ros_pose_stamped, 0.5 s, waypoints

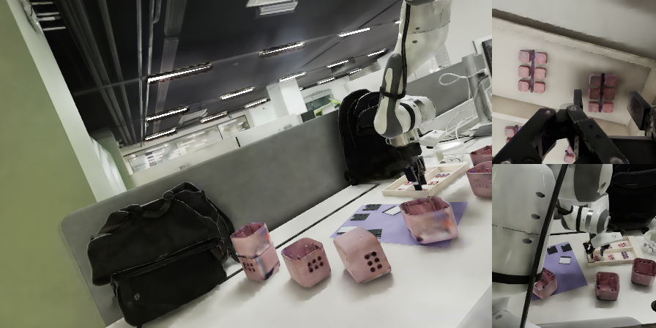R 575 -213 30, -1 0 -100, -32 95 0, 46. Camera -83 600 399, 95 -30 -7, -31 -88 -36
pose: {position: {x: 0.5753, y: -0.2125, z: 0.0303}, orientation: {x: 0.164, y: -0.986, z: 0.000, w: 0.006}}
gripper: {position: 0.0459}

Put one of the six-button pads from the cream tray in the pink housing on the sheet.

pose: {position: {x: 0.5804, y: -0.2143, z: 0.0137}, orientation: {x: 0.166, y: -0.986, z: 0.000, w: 0.002}}
gripper: {position: 0.0460}
